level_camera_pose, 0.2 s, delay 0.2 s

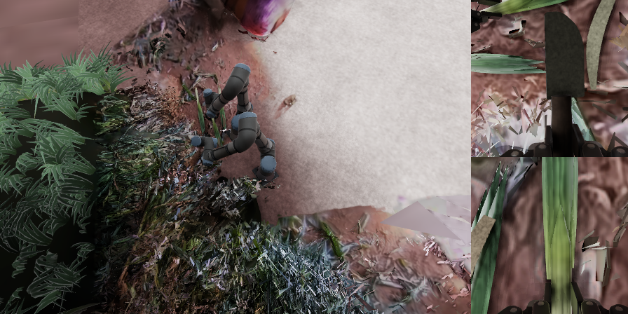R -201 1960 1172, 9 94 -33, -96 -1 -28, 22. L -324 1868 949, -12 86 50, 18 52 -84, 22. Camera 1993, 0 92 39, 100 0 0
R450990543509594467404499472022 L419967487488586550518552416022

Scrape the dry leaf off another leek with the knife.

R449989549509594467404499472000 L419967487488586550518552416000
